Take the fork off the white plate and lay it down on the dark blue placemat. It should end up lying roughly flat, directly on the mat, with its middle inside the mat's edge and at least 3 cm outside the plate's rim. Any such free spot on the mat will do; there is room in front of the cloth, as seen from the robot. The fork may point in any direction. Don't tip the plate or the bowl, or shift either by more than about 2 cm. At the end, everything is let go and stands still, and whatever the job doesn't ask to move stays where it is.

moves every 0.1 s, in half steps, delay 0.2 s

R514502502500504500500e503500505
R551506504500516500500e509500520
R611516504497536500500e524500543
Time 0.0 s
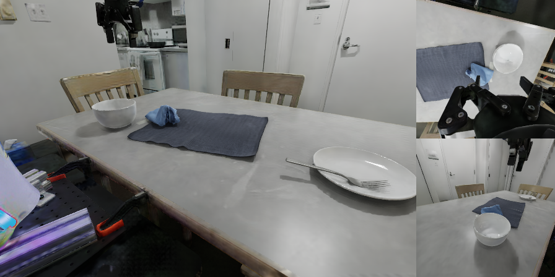C526 R437509420490599509413487547088e409398309

R680526499494556501500e544502566
R747540485492576501500e570506587
R800556458489590501500e597514599
R727548465492568501500e582514579
R744560438489574501500e601522576
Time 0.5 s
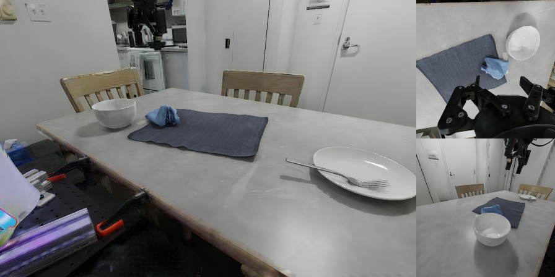C526 R462511417493599511429487570088e414398315

R762570401489586501500e617532563
R704552418490568499500e592526546
R734566369489578501500e614536535
R744578326489586501500e631546518
R682562366492566501500e603538510
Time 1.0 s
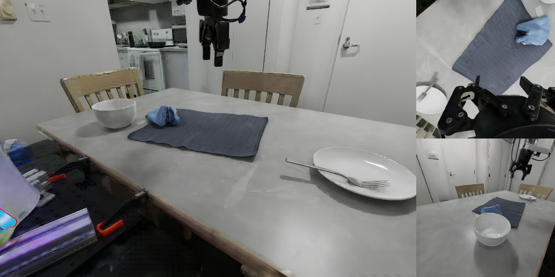C526 R508522401497600508470491595088e430401325

R682572334492568501500e611546498
R665576320489570501500e608550486
R657576303489572501500e607552475
R633570309490564499500e595550470
R592554361492546501500e572540476
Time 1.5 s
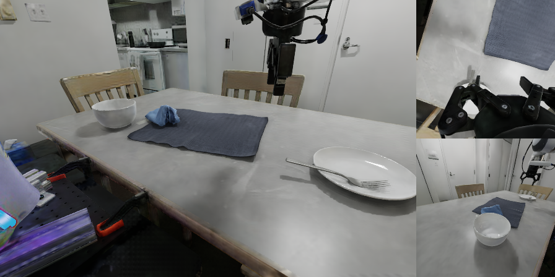C526 R544534367500600504516496599088e449408325

R552532429494526501500e543526489
R524514484497514500500
R511502509497506500500
R505498509
R503498505
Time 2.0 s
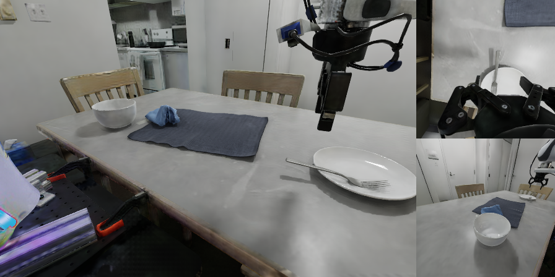C526 R558543345500600501539499592088e460414321

hold
hold
hold
hold
hold
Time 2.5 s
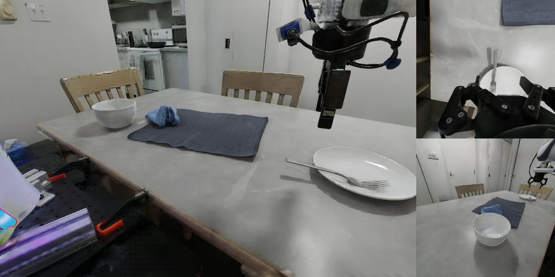C526 R558542346500600500540499592088e460414321

hold
hold
hold
hold
hold
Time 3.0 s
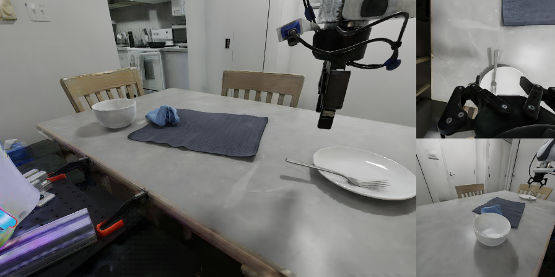C526 R558543346500600500540500592088e461415322

R496524502
R493548505
R488576508500500503500
R488596511
R492584509
R493584512503502500500
R493580512504502501500
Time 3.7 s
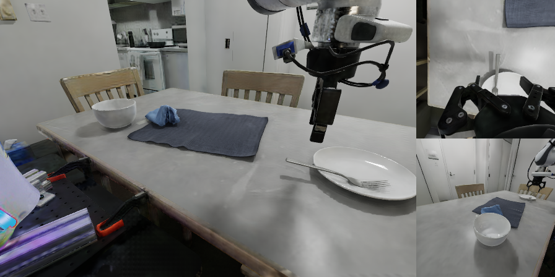C526 R556552346497600499539502592088e464418323

R494572513
R497564513
R503550513
R507538511
R508524509
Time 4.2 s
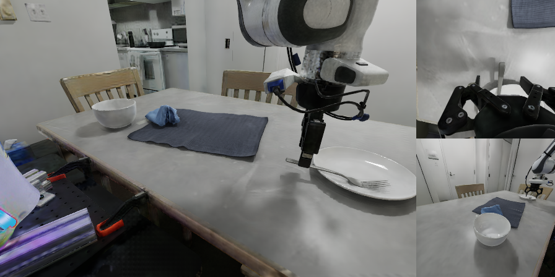C526 R553567347494600499539503592088e470424325

R509516508
R508508506504502498460
R506504508504502498460
R506502508504502498460
R505502507504502498460
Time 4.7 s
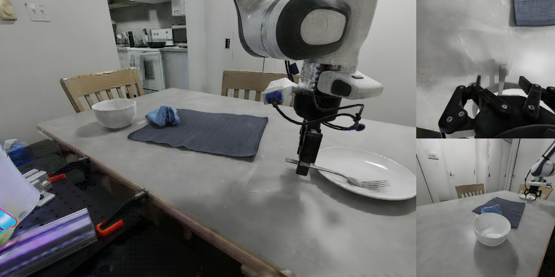C526 R554570348494600499539503592081e472426325

R503502505504502498460
R503502505504502498460
R502502504504502498460
R500502503504502498461
R500502500503500500471
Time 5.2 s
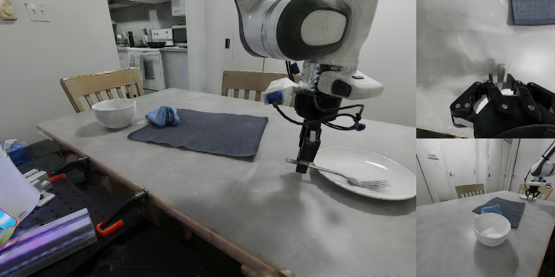C526 R554570348495600500540502592034e473426325

R498500499501500498480
R497500497500498500487
R497500497500498500487
R496500499500498500487
R496500499
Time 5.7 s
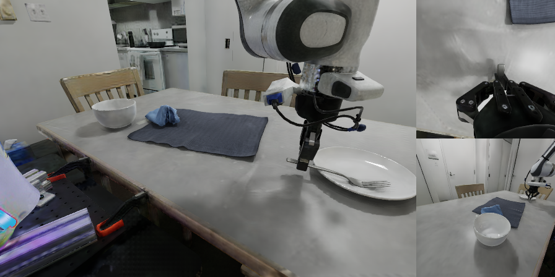C526 R555570349495600501541501591013e473427325

R496500499
R496500499
R496500499
R496482499
R496464499
R496432499
R496402499
R494410498
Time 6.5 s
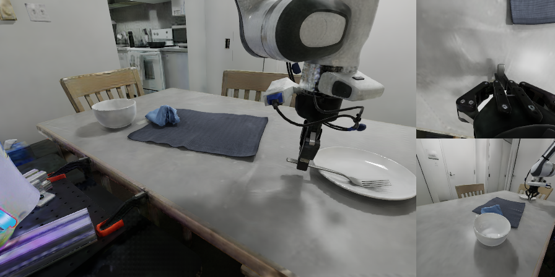C526 R555569349496600501540500592013e472425325

R490430497
R487458497
R485480496
R488488495
R490488497
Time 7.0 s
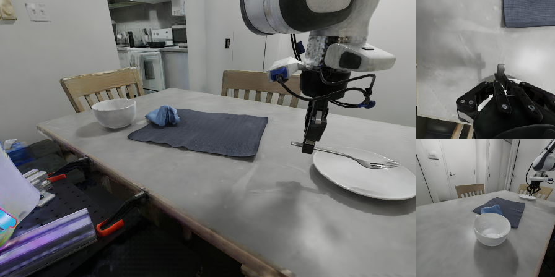C526 R556559349497600501540500592013e468421324

R494486498
R498486499
R498490499
R500494500
hold
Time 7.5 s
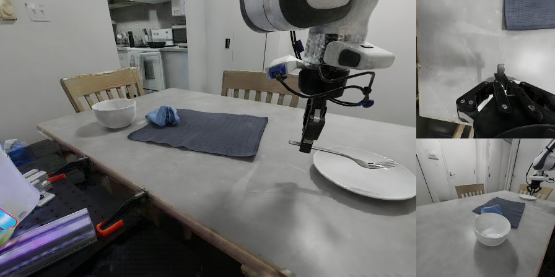C526 R554558348495600501540501592013e467420324

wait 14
R477500518
R455496535
R431494552
R416488560498500496490
R410480561499500494490
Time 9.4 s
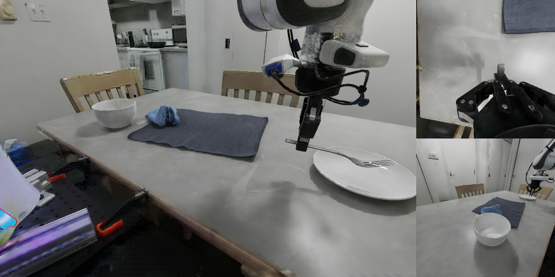C526 R551559352494600501540501592013e465419325

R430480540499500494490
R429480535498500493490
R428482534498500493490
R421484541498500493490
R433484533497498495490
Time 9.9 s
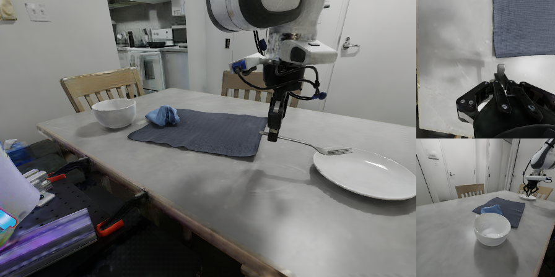C526 R539558362496600501541501591013e460415327

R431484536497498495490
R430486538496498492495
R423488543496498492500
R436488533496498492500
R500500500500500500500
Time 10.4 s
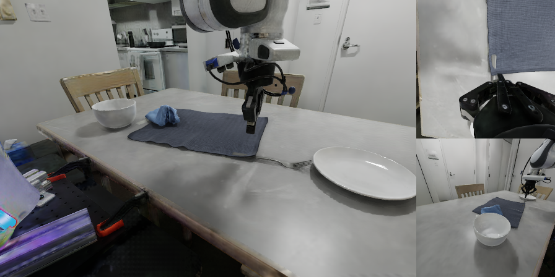C526 R525557371497600501541500591000e453412329

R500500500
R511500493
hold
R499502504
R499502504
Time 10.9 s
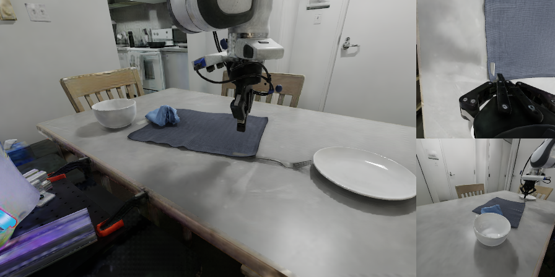C526 R523557373498600501542500591000e451410330

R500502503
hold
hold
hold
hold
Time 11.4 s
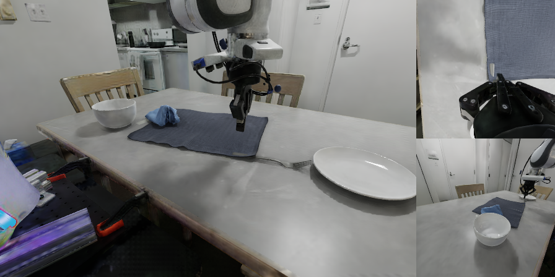C526 R522557373498600501541500591000e451410330

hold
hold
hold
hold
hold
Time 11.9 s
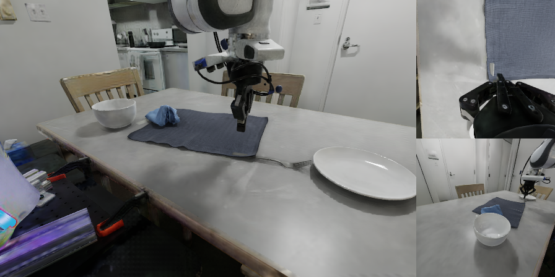C526 R523557373497600501541500591000e452411330

R523490488498498499540
R546478476498496499540
R565470466500494497540
R572468461498494496540
R565472463498494496540
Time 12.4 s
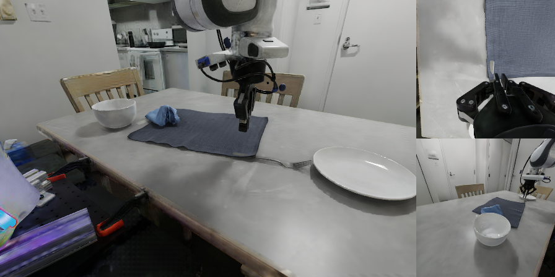C526 R527555372498600501540500592021e452411329

R554478470497494497540
R543484476497496497540
R535490480497496497540
R530492483496496499532
R525494482496496499524
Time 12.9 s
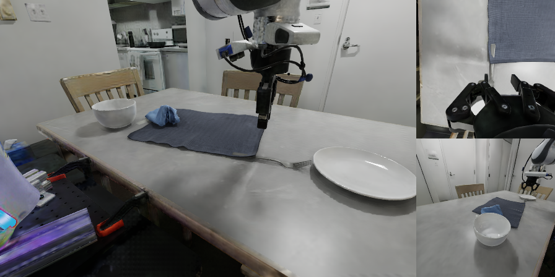C526 R536550367499600501537499593065e454411327

R524494484496498499515
R524494484497498497506
R523496482
R520496483
R516498484
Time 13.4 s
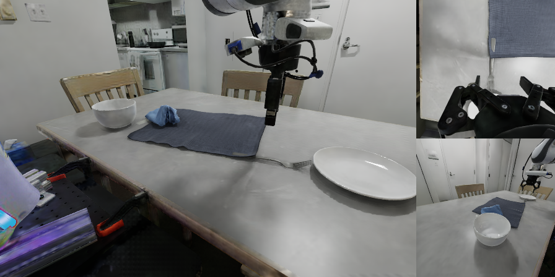C526 R540549365499600501536499593088e455411327

R510500488
R508502491
R505502491
R505502491
R505502491
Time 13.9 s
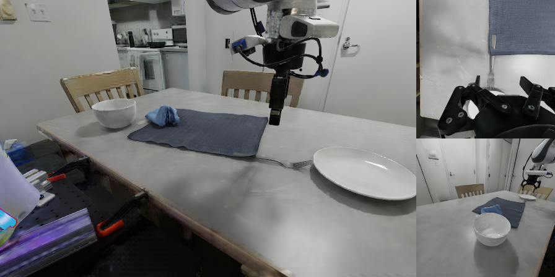C526 R541548364499600501536499593088e455412326

R505500494
R504500495
hold
hold
hold
hold
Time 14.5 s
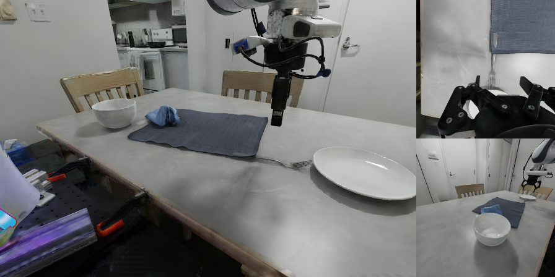C526 R542548363500600500536500593088e455412326

hold
hold
hold
R497524500500502500466
R493546502500502500466
R490574502500502500469
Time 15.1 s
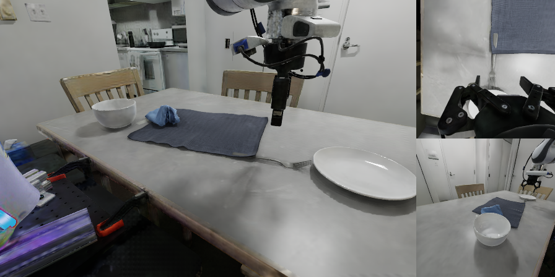C526 R542549363500600500535500594085e456413327

R489594504500502497479
R491580505501502496488
R489578504
R486572504
R487564503501504496500
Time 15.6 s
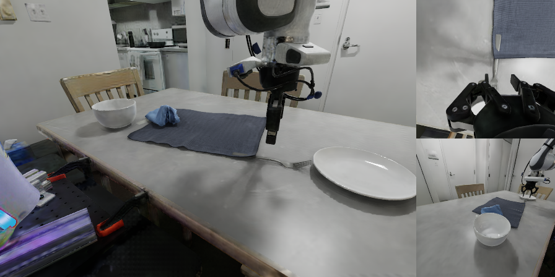C526 R540562364498600499536502593055e461417330

R489560501
R493546502
R496536502
R502520501501502496490
R503510503501502496490
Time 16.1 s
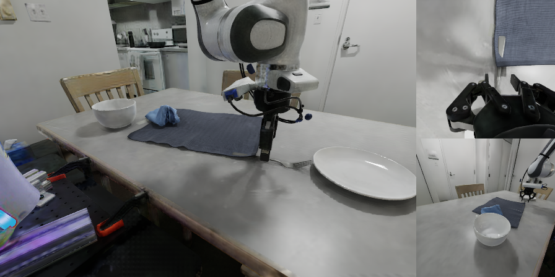C526 R538572364498600499537502593055e466422332

R504504501501502496481
R505502504502500494489
R505502504502500494489
R503504503
R502504501501502496467
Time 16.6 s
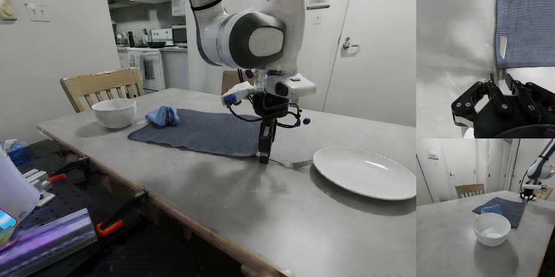C526 R538574364499600498537502593033e467423333

R502504501501502496468
R500502500501502498471
R497500500501500498480
R496500499501500498489
R496500499500500500491
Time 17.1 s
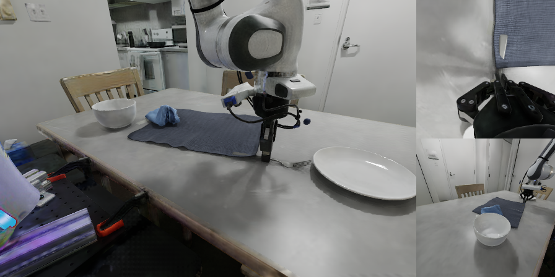C526 R538575364500600499537501593009e467423333

R494500498500500500491
R494500498500500500491
R494500498
R494500498
R494500498
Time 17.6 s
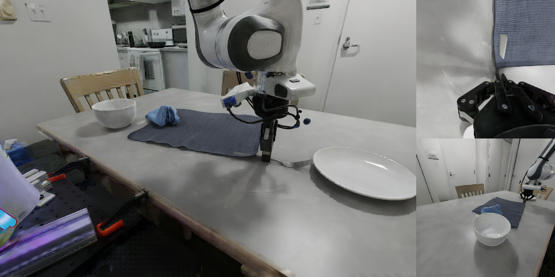C526 R539575364501600499537500593009e467423333

R494500498
R485492503
R474486507
R465468510
R459450512
R464428512
R470412508
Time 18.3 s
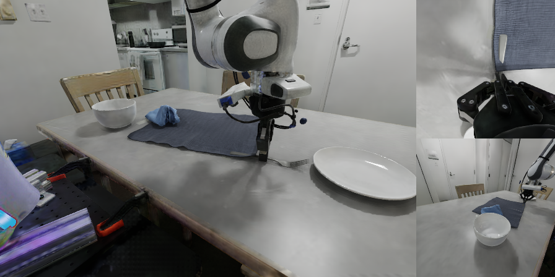C526 R535574365501600499537501593009e465422333

R477424502
R481444497
R484466497
R487480497
R488486498
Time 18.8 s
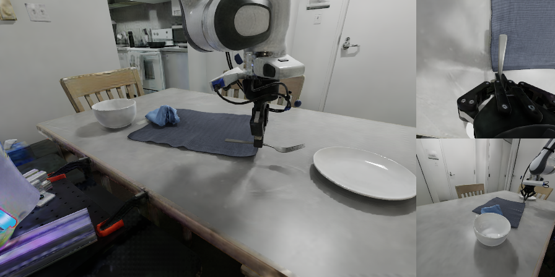C526 R533565367503600500537499593009e459416332

R493486499
R496488502
R497490503
R500496503
hold
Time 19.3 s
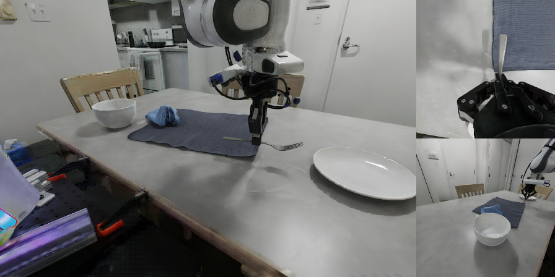C526 R532563366501600499537501593009e458415331

hold
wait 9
R483496517
R463488532
R442484548502500501491
R426478558
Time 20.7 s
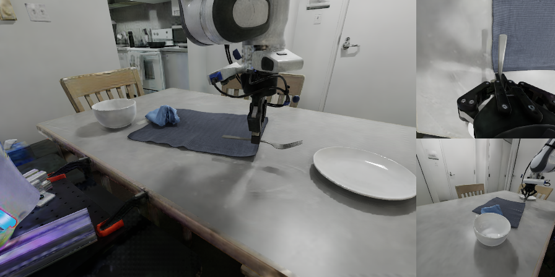C526 R530563368501600499537501593009e457414331

R425474552
R422476553
R422478550500502500491
R425482549
R425496549
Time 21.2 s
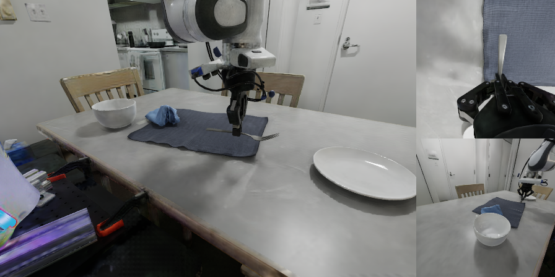C526 R518561379499600499537501593009e452412334

R427508551
R434514544503500497491
R451528534
R468536523
R483542514
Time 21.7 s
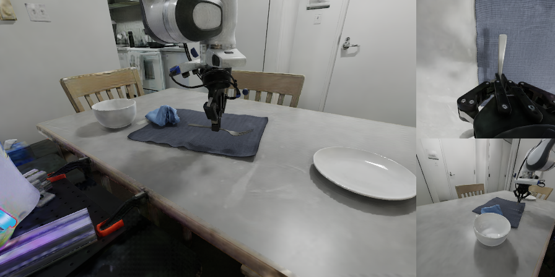C526 R505563388498600500537501593009e449411337

R492534509
R499534507
R503530505
R506526505
R508524506
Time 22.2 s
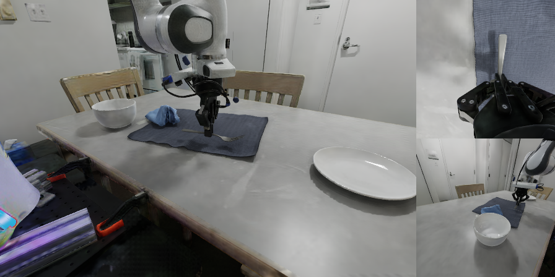C526 R501569390498600500537501593009e451414340

R511524506
R511524506
R512520507
R513518506
R513516506
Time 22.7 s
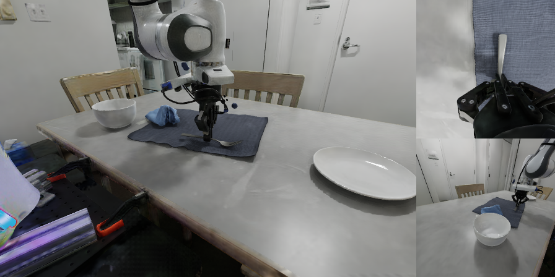C526 R500572390497600500537501593009e453415341

R513512506
R513508506
R513508506
R513508506
R512508505
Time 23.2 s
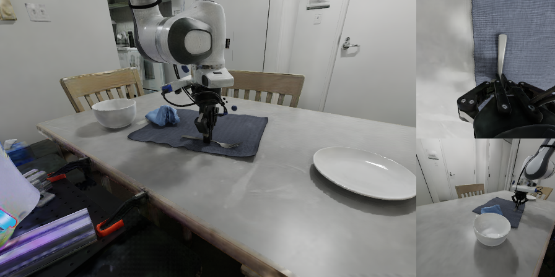C526 R501573390498600501537500593009e453416342

R507506504
R504504501
hold
hold
hold
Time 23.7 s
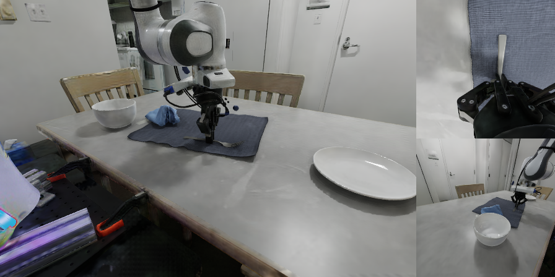C526 R502574391500600500537500593009e454417343

R498502499500500503528
R498500499500500503528
R498498499500500503529
R498492499502500501520
R497480497502500501512
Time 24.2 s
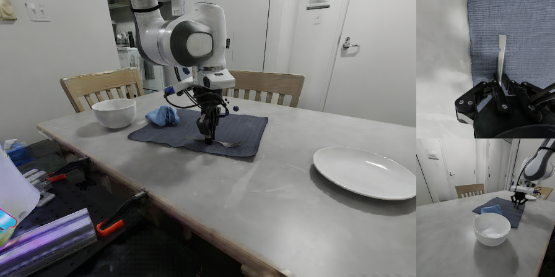C526 R502575391499600500537500593023e454417343

R497466497
R497436500502500501510
R496408499502500501509
R491372498500500503535
R488348495500500503527
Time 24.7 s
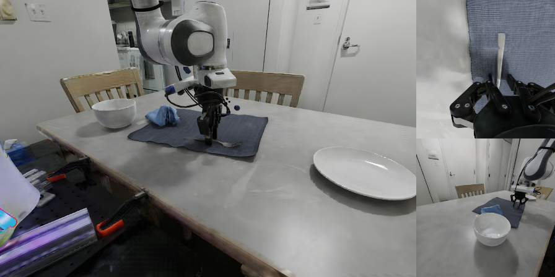C526 R503572391500600501538499593048e452415341

R484354492500500503540
R479368491500500503531
R475410487500498503523
R472446484502498504514
R472472484501498506505
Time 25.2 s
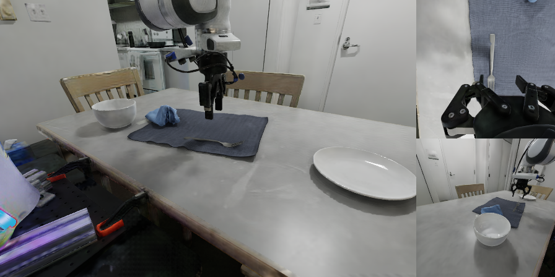C526 R505551392501600500538500592083e443408334

R473486485
R476486488
R479484491
R482484493
R488484495
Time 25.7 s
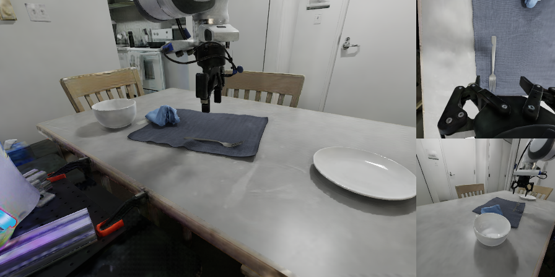C526 R503550391499600500538501592088e439405332

R493488496
R497494497
hold
R502504501
R503504503
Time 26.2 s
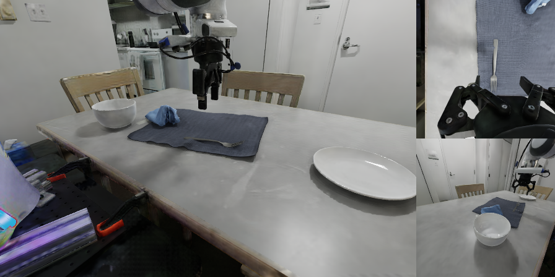C526 R502547390499600500537500593088e437404330

R503504503
R503504503
R503504503
R503504503
R503504503
R503504503
R503504503
R503504503
R505504504
R505502504
R505500504
R505500504
R503500503
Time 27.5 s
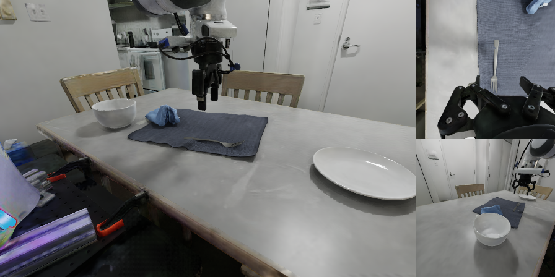C526 R502548390498600500537501593088e438404330

hold
hold
hold
hold
hold
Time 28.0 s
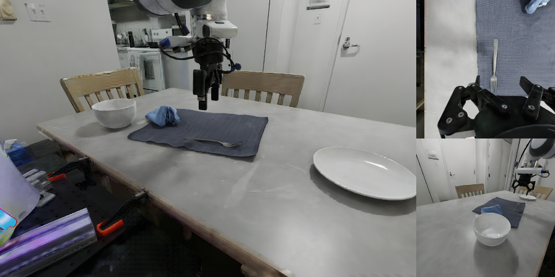C526 R502548390498600500537500593088e438405331

hold
hold
hold
hold
hold
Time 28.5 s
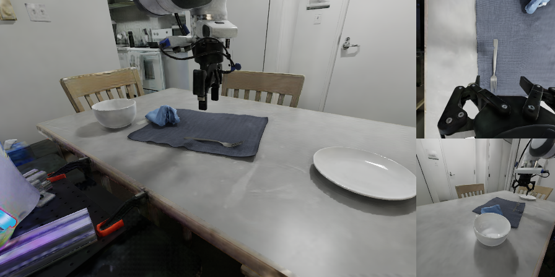C526 R502548390498600500537500593088e438405331

hold
hold
hold
hold
hold
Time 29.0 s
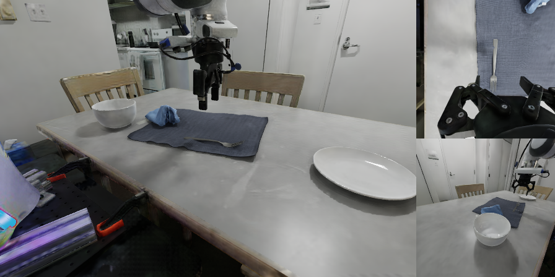C526 R502548391498600500537500593088e438405331

done
